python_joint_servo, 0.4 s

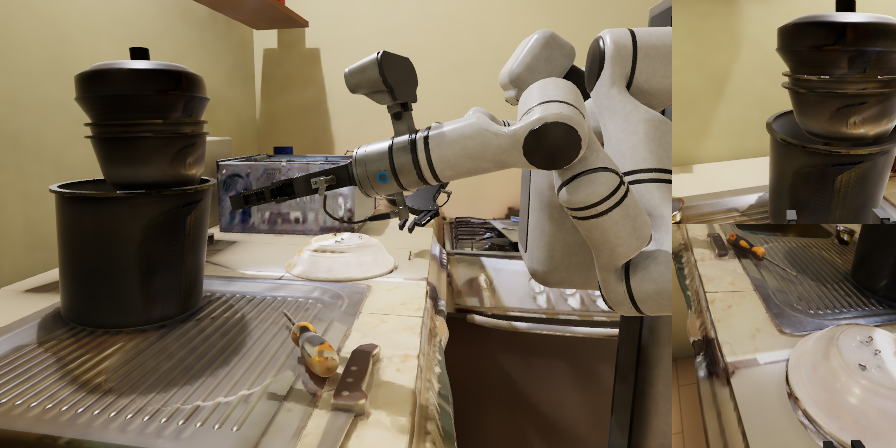R joints -7 68 -91 -125 -80 -53 126, 283 -136 65, 39 69 -61, 92 -35 19, 16. L joints -1 -108 43 121 107 75 -152, 430 327 182, 94 -25 -25, -25 -97 1, 62. Camera 213 907 262, 20 -96 -18, -98 -20 -1
right.servo_j([-0.131, 1.189, -1.591, -2.188, -1.396, -0.933, 2.194])
right.gripper.move(0.016)
left.servo_j([-0.018, -1.884, 0.747, 2.117, 1.871, 1.300, -2.650])
left.gripper.move(0.062)

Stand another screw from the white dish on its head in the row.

right.servo_j([0.392, 0.992, -1.692, -2.111, -1.423, -1.125, 2.447])
